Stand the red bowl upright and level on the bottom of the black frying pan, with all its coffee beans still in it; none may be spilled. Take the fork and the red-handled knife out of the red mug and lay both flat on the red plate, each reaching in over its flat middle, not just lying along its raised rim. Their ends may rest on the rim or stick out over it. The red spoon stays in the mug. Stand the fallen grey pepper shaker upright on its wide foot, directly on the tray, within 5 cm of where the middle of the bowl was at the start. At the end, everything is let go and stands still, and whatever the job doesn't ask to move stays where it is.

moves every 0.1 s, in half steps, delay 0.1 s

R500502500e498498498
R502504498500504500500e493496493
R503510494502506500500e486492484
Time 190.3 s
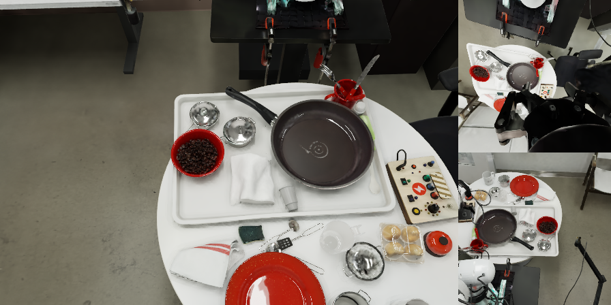C563 R587630433509599492597493524089e553546554

R507518487502512498500e477484473
R512528482502516498500e467478458
R515538476502520498500e459472444
R519548476504522500500e455468431
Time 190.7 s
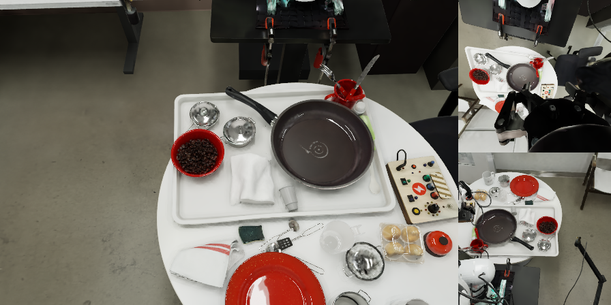C563 R588633432510599492598492517089e550544551

R523556473506526499500e456466419
R527564473506530499500e459464408
R531572474506532501500e466464397
R535582476506534501500e473464390
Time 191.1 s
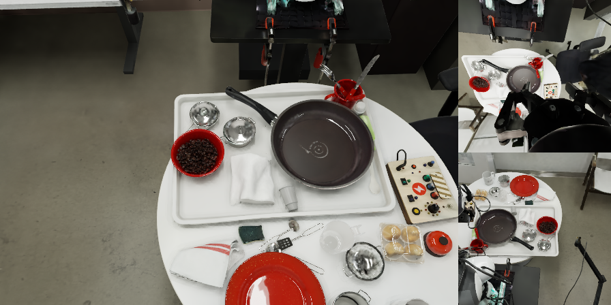C563 R591641429509599494600491503089e545540540

R538588479506536503500e482466383
R538594483504538503500e491470378
R539598487505538505500e505472376
R539602493503540506500e518476377
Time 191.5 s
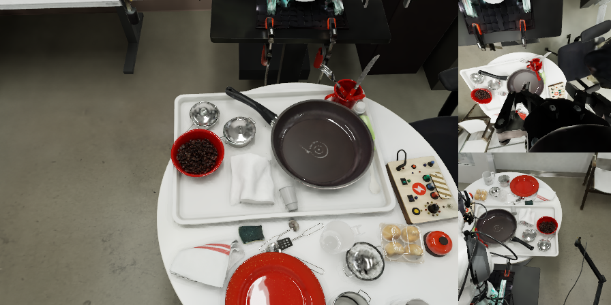C563 R597654427507600495598492485089e542536525

R538604499503540506500e532480379
R535604504501540508500e544484382
R531602508499538508500e557488388
R527600511497538508500e568492397
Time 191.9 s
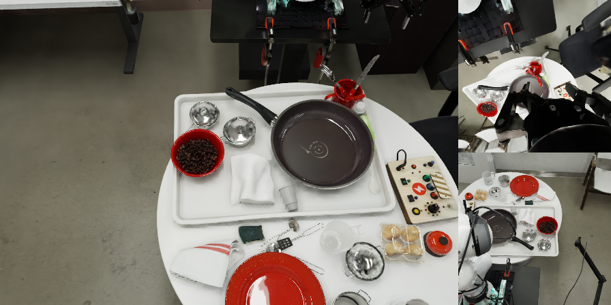C563 R602669429504600496594495465089e546533509

R524594513495536507500e578496408
R520590516493536507500e585500419
R514582516493534505500e590504431
R510574517491532505500e594506444
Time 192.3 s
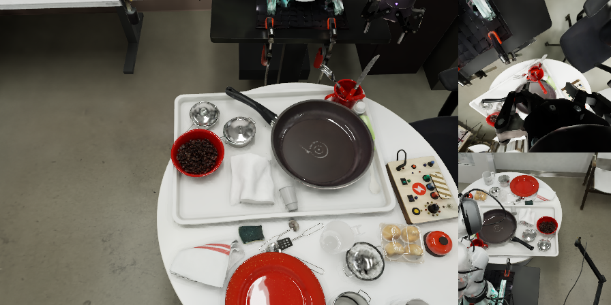C563 R606682432500600493586497449089e556533497

R508566515490530503500e595510456
R506558515490528503500e593512467
R504550514490526501500e589512473
R502542514490522501500e582514482
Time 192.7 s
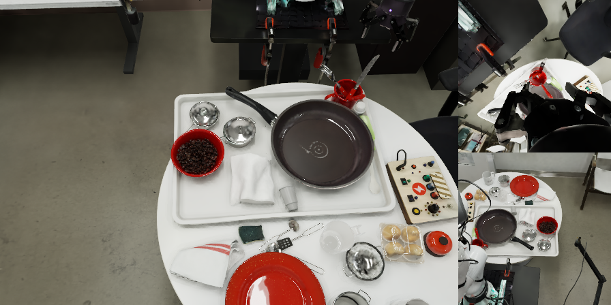C563 R607691435497599489578495437089e568534491

R501536512490520499500e577514491
R503528510490518499500e572512499
R503522508492516499500e565512504
R499516506492512499500e555510506
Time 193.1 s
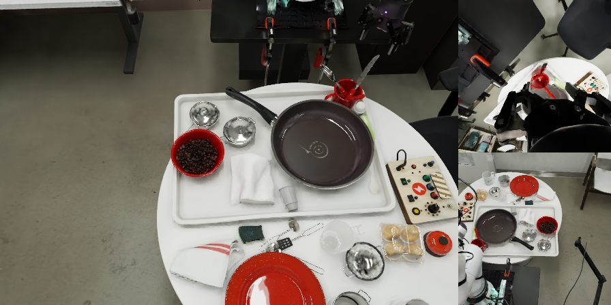C563 R607695437497599486572492431089e577535490

R498510504494510499500e543508507
R498506502496508498500e529506507
Re519504504
hold
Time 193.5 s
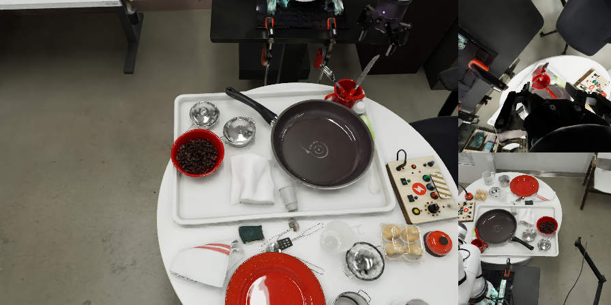C563 R607696438496599484569491428089e582536490

hold
hold
hold
hold
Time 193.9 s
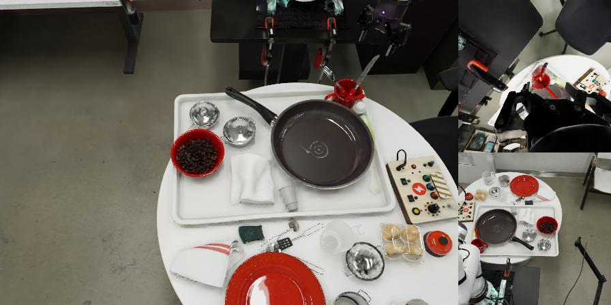C563 R607696437496599483568490428089e583536491

hold
hold
hold
hold
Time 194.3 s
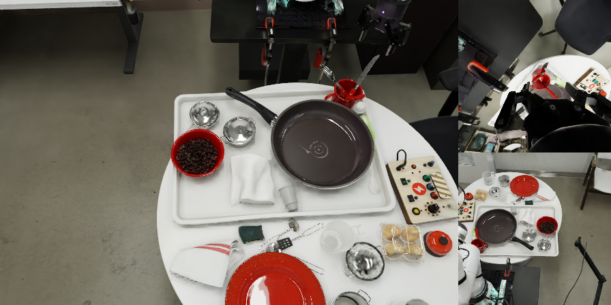C563 R607696438496598483568490427089e583536491

hold
R506528501
R512556501500496500500
R508572501500494502500
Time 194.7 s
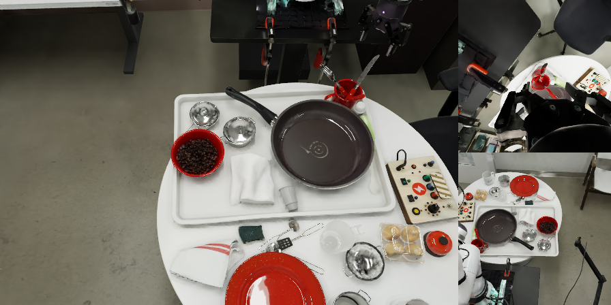C563 R609698438498599483566488426089e587538490

R500580496500492504500
R501580490500494504500
R506578485
R510568487
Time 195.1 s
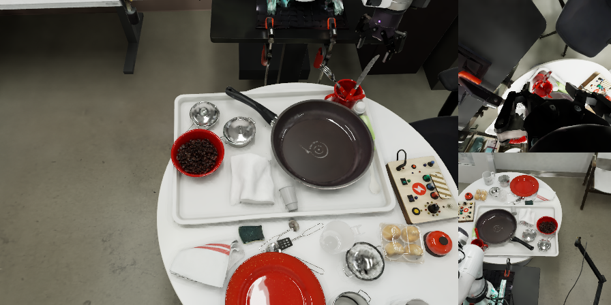C563 R609708439498599483568489428089e601546485

R513558488
R513544490
R513534490
R511522493
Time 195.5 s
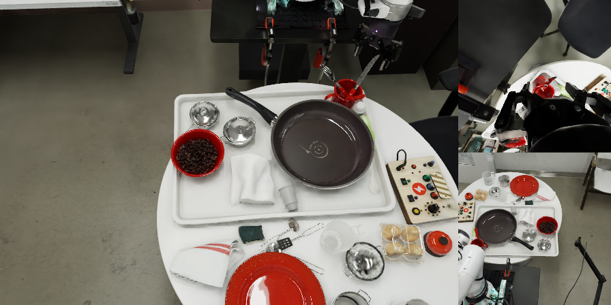C563 R609715439497598483569490428089e610553482

R509516493
R509510495502500498460
R510508497502500498460
R510506497502500498460
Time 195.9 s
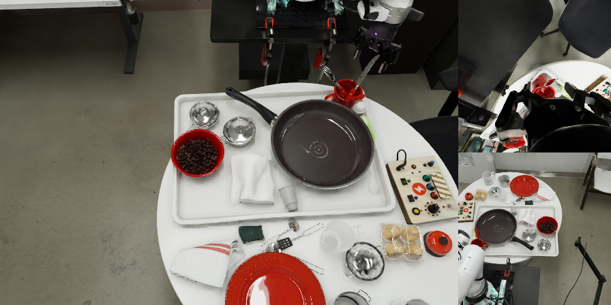C563 R609716438497598482569490429076e612555481

R510506497502500498460
R508504497502500498460
R504502498502500500460
R502502500500500500460
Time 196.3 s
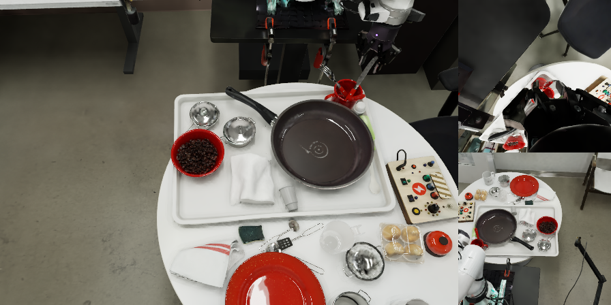C563 R611717438498599483569489428039e612556480

R500500500500500500461e504502503
R500500502500498502470
R500500502500498502479
R500498500500498502484
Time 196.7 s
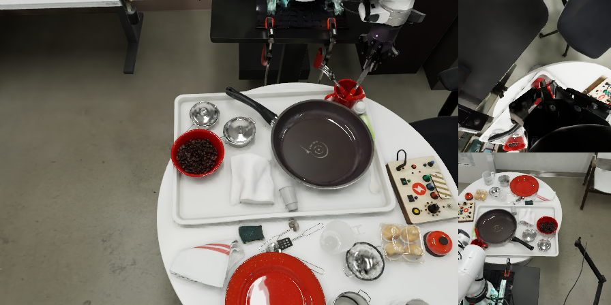C563 R611717438498599483569489428017e612556480

R498498500500498502484
R498498500500500502484
hold
hold
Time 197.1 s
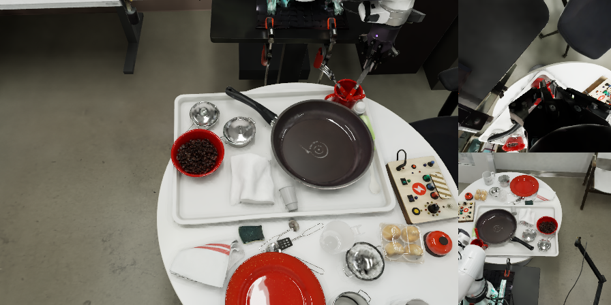C563 R611717438498599484569490428017e612556480

hold
hold
R505484507
R510468515
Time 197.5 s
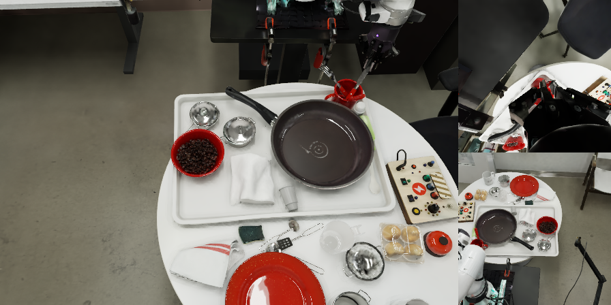C563 R611717438497599483569490428017e611555481

R517450522
R522434530
R522420534
R518408536
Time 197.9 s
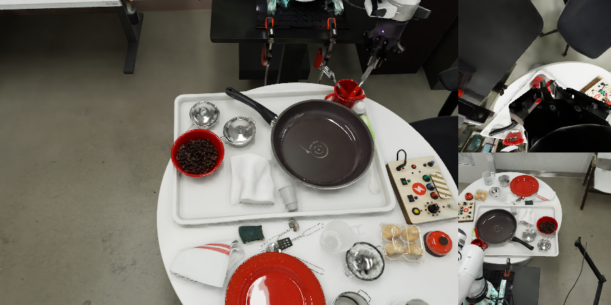C563 R614711438495598481570490429017e607550486

R513402529503502494490
R511400525505502493490
R511402525507500493490
R513406525509500493490
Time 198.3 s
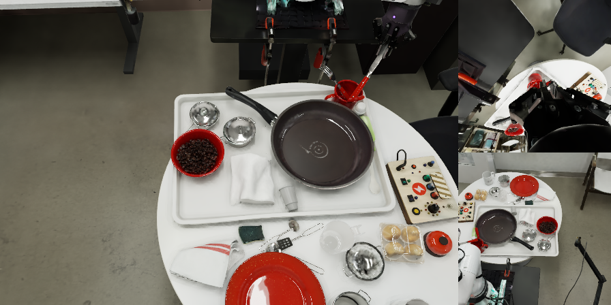C563 R616698437494598479570489429017e590540492

R515410526511500491490
R519410524511502491490
R526388513509502489490e240502481
R533366504509502487490e242522497
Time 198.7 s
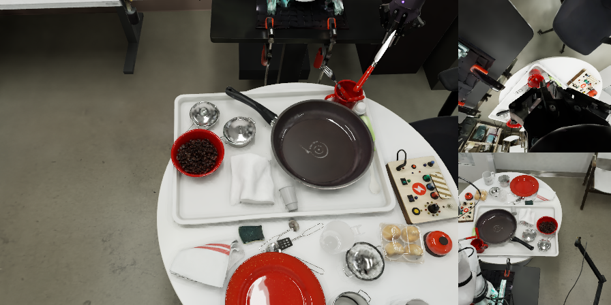C563 R616687438492598481569492428017e564534491

R527388503507500487490
R517422506507498487490
R506458513507496491490
R502482514505494495490
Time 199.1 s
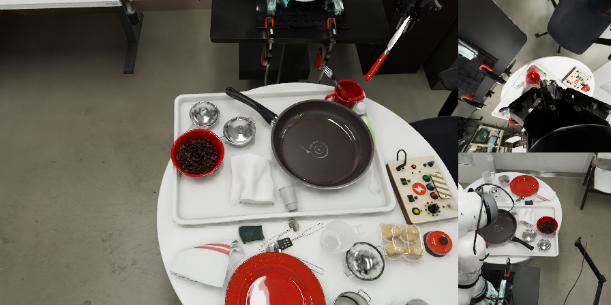C563 R619674436496598481567489426017e543536490

R500492516504492498490
R498496516504492498490
R498498514504494498490
R499498510506498497490
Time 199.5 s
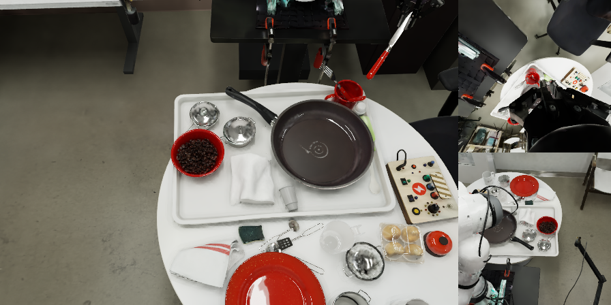C563 R619673437496598481569489428017e540536490

R501498508
R502498504
hold
hold
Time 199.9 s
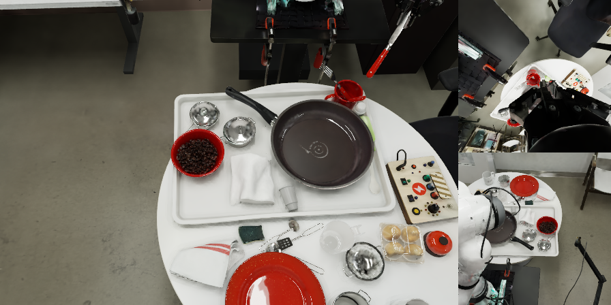C563 R619673438498599483569490428017e538537491

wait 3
R499498488498500500490e508498501
R497490462494500503490e521492506
R494478420488500503490e540486513
R490464368480498504490e566480516
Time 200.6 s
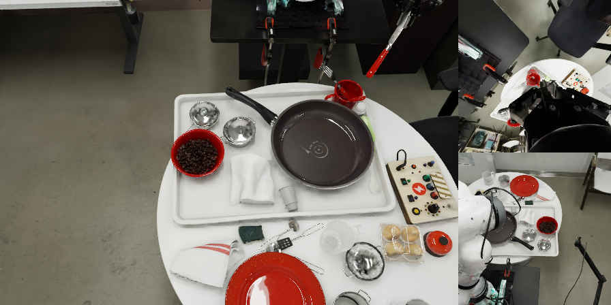C563 R619671436498598483569489428016e539536492

R482452319473496509490e599476516
R476444281469494512490e632474508
R469442254466490518490e662480493
R462446235463484525490e686492470
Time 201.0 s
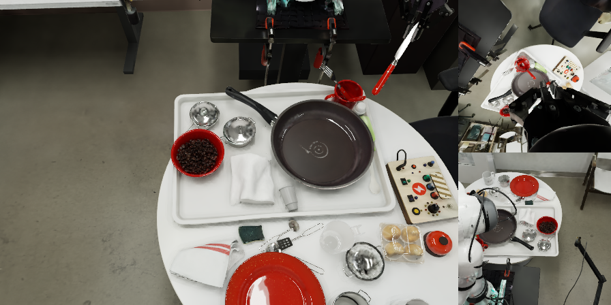C563 R614662409496596471570482431016e548534494

R457458221463478531490e698510440
R474484298475482527490e660514439
R472502296477478529490e657534413
R468518282480472533490e649556385
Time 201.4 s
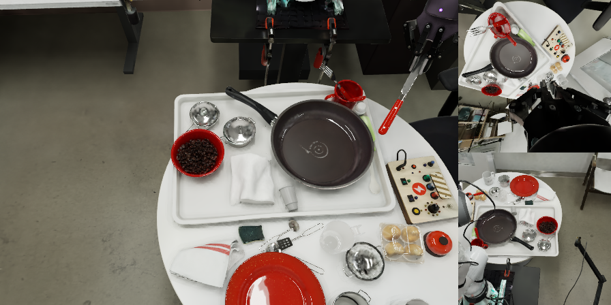C563 R605654376488589457577481439016e567535488

R448534250480466535490e640582354
R461538305485474528490e608574376
R452570304489470527490e590596356
R446600305493464527490e563618339
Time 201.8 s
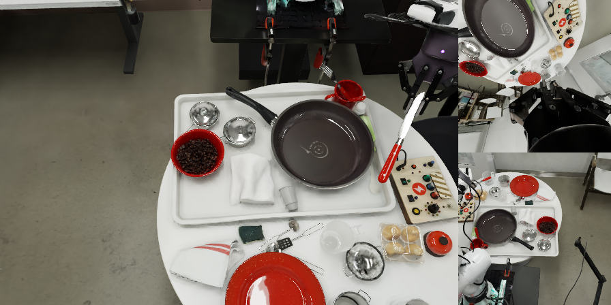C563 R595656348482584449586489451016e580543473

R425628291493460525490e535646319
R443608340494470519490e521622356
R429632347494470515490e495640356
R423648358495468513490e469654361
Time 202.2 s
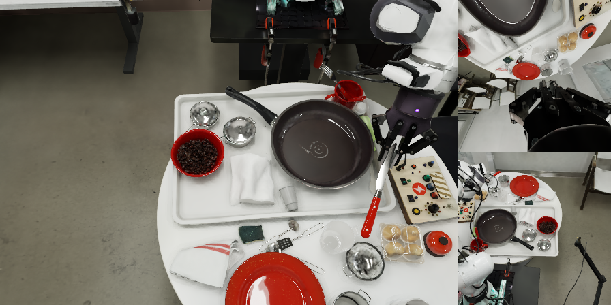C563 R581671326480582446593498464016e582558453

R403666363495466509490e441672362
R382678373493470507490e418686371
R374678392490474503490e404690391
R381666414486478502490e401682415
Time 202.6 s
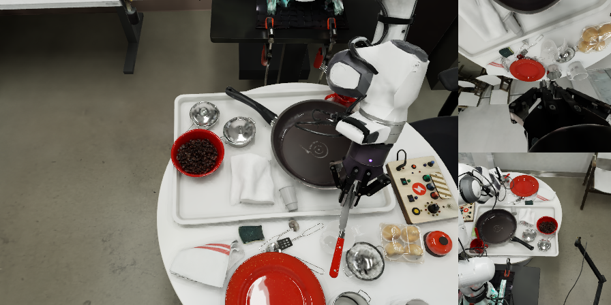C563 R561694311484581444597502475016e572578437

R397644432486482500490e408666440
R417618447486484500490e421644461
R445588458486486500490e439618475
R474558467488490499490e462586486
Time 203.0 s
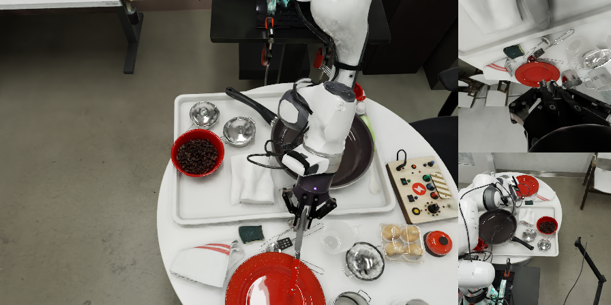C563 R541712305486579441598502479016e560595429

R503534473490490499490e485558492
R524520479494490499490
R530514482494490499490
R527512487496492498490
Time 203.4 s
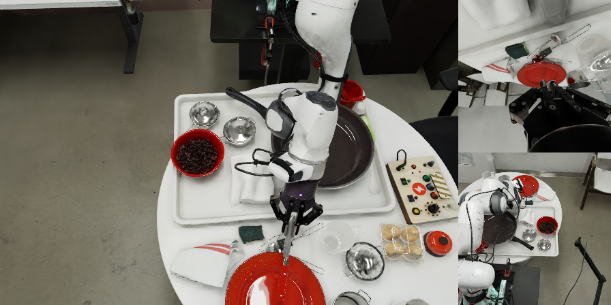C563 R539715303487578438598501481016e556602428

R521514491496494500490
R517518494496494500490
R516516496496494500490
R514512496
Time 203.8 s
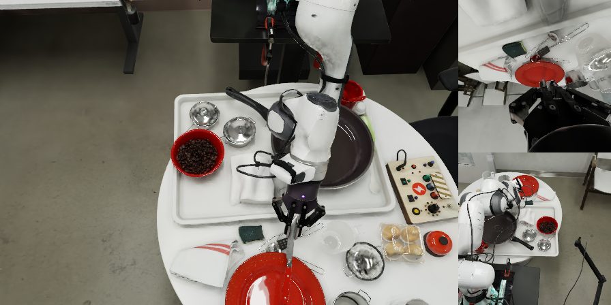C563 R540716302488577437598500482016e556603428

R510506497
R506500497
R502496498
R500494500
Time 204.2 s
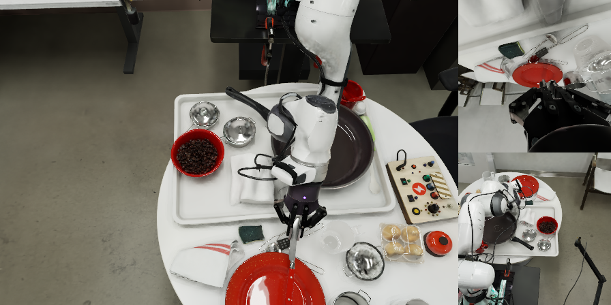C563 R541717302490576436599500484016e556605428

R498496502
R498498504
R497498504
R497498504
R497498504
R498500504
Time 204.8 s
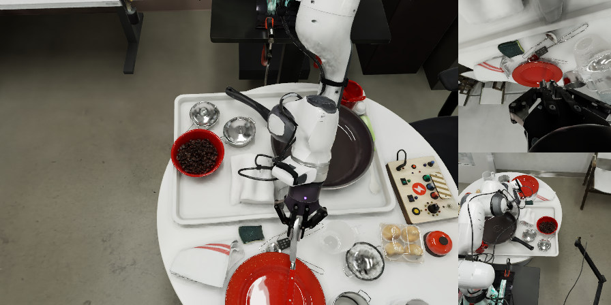C563 R541717302489576436599500484016e556605428

R500500504
R500500504
R500500504
R500500504
R500500504
R497526490
R493552477
R493554475
R492564465
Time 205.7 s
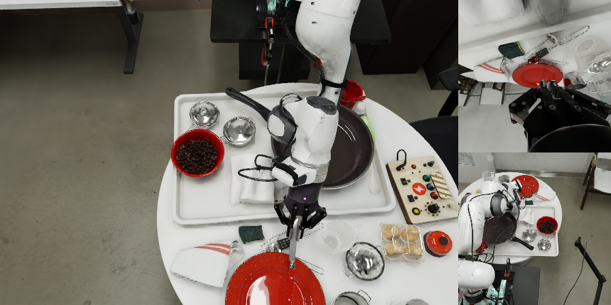C563 R541720302489577437599501484016e556608428

R489566457
R486570449
R483574446
R482564450
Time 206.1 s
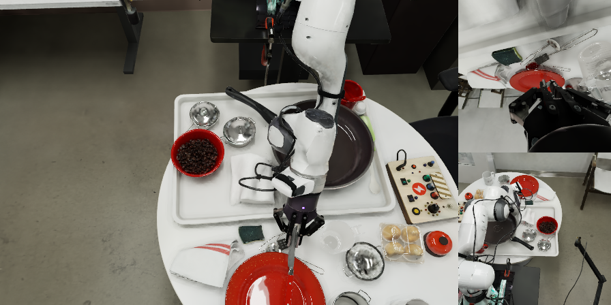C563 R542730298489578438599501484016e554619428

R480552454
R479536462
R478524468
R479514474
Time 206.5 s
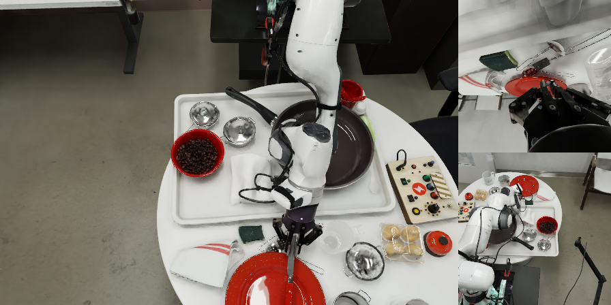C563 R542736295490577437599500485016e552631430

R478510481
R478506485500504500526
R478506488500504500526
R479504490500504500525
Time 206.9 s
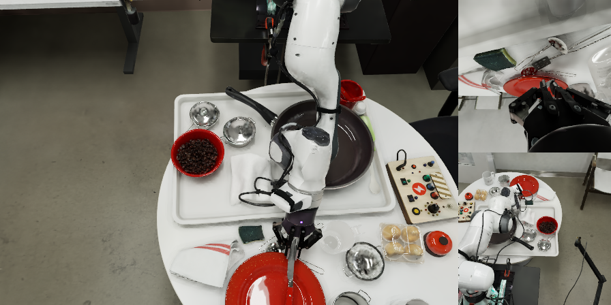C563 R542737293490577437599500484025e551636431

R479504492500502500517
R481500492498502500508
R486490488
R493488489
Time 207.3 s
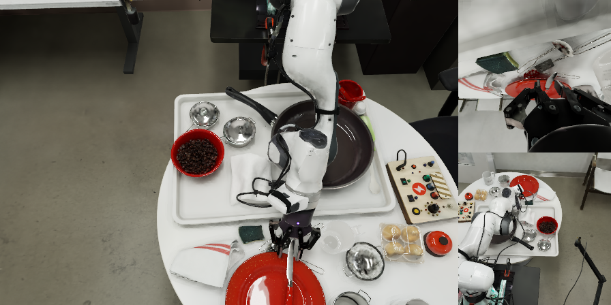C563 R539739293489577437599500483042e551639432

R501488490
R503490494
R504494498
R502498500
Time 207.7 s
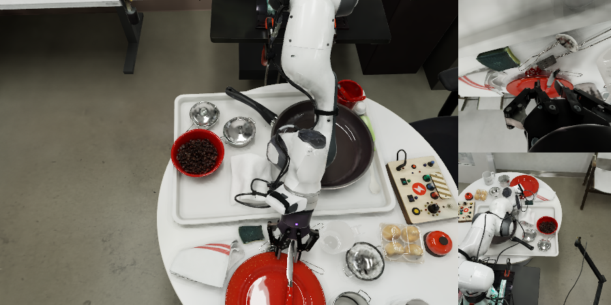C563 R539737292489576436598500483042e551640432

hold
R503482510
R504466518
R503448526504502502500
R500434534508506501500
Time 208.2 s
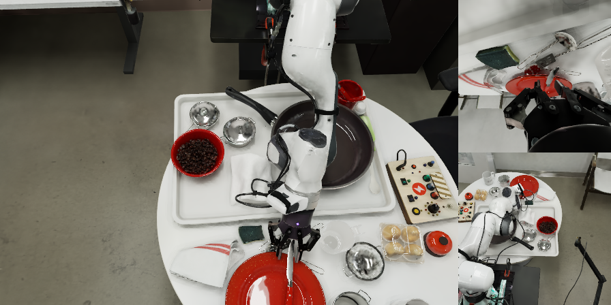C563 R540736292489576436599501484042e551635431

R492410547516512502500
R485392558525518503500
R478378571531522506500
R475372581537526508500
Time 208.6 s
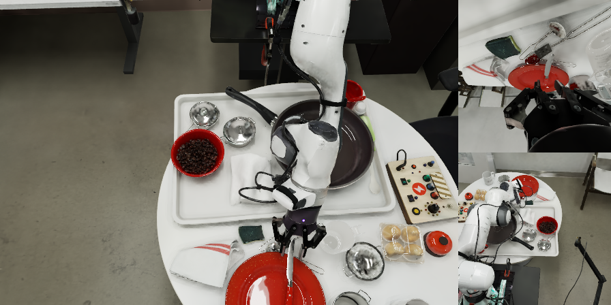C563 R540723293484579441598505480042e554619428

R479406577529522505500
R484442568520516502500
R485478560512512501500
R486500550508510499500
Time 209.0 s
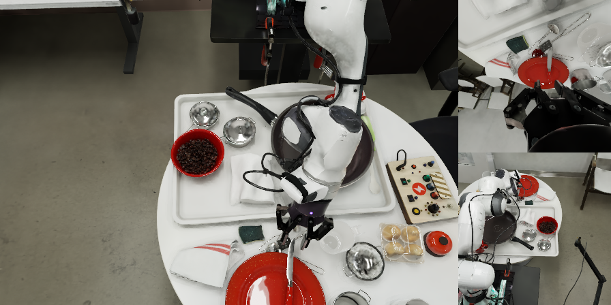C563 R539711298479585451596509476042e556603428

R487504542504508500500
R488496532502508500500
R491492525
R497498523
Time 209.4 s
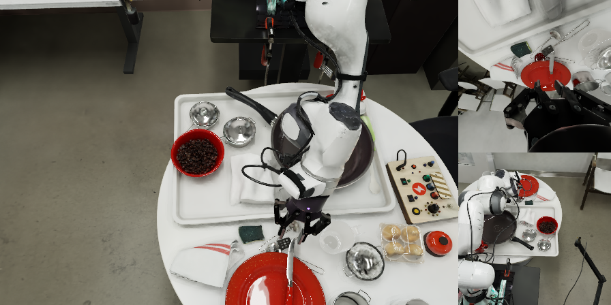C563 R537711300478585453596510472042e557599428

R501508522
R502514516
R501514508
R500508500
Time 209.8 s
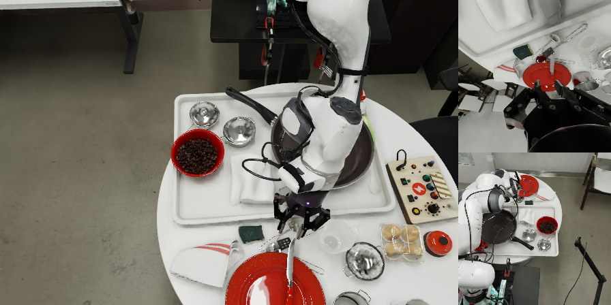C563 R537711303478586454595509471042e557597429

R500502496
R499500494
R499500494
R499500494
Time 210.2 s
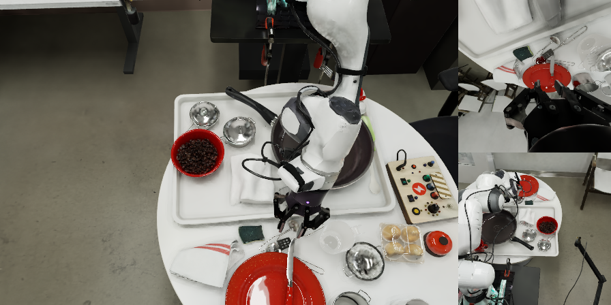C563 R537711303478586454596510472042e557597429

R499500494
R499500494
R499500494
R499500494
R497502494
R497502494
R498504496
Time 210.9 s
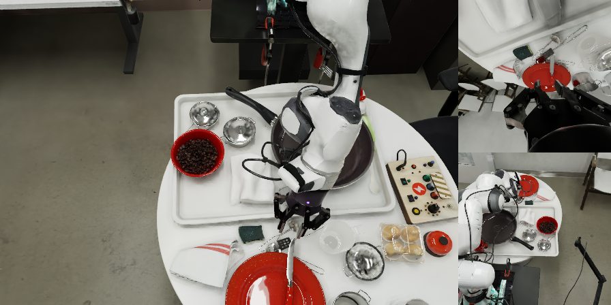C563 R538711303478586453596510472042e557597429

R498504498
R498506498
R498506498
R498504498
hold
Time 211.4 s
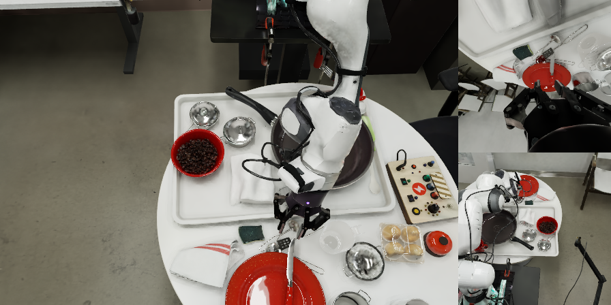C563 R537711303478585453596510472042e557597429

R493506505504502502500e498502500
R471516524513506505500e498498500
R440532554525514509500e500496500
R408544586538524514500e500492502
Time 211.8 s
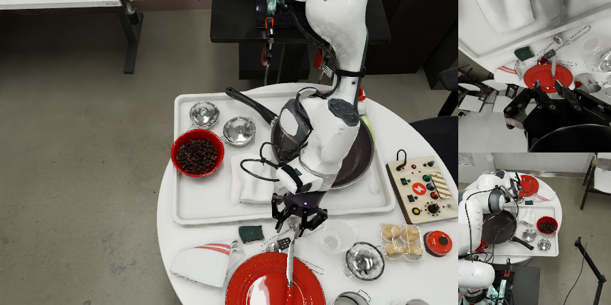C563 R534714305475587457595513470042e557598429

R387550618548532516500e502488502
R378546645554538518500e504486503
R381536667558540517500e506482503
R393522680560542515500e509480505
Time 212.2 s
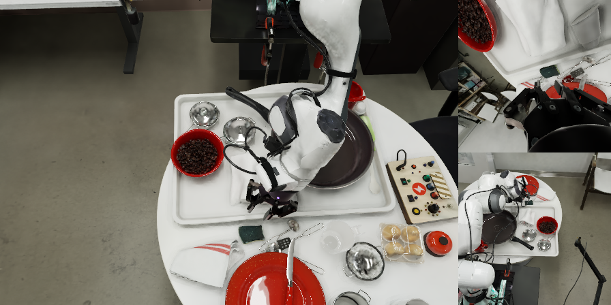C563 R516721321461590482587530461042e556597429

R411508684558540511500e513476505
R436496673551536508500e515474504
R461488648545530505500e517474504
R485484613532522500500e517474504
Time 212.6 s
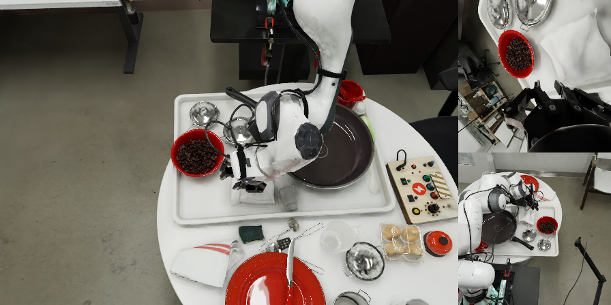C563 R497723347452586518574550455042e555597429

R507484574522512495500e517474504
R518486548513506494500
R524488535509504493500
R526488531509502493500
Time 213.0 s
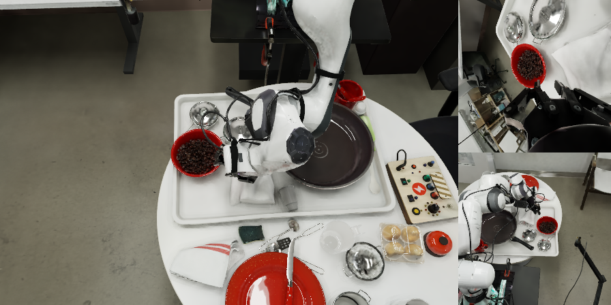C563 R495723352452584525571554454042e556597429

R524488529509502493500
R524488529507502493500
R519488524505502493500
R514490518503500494500
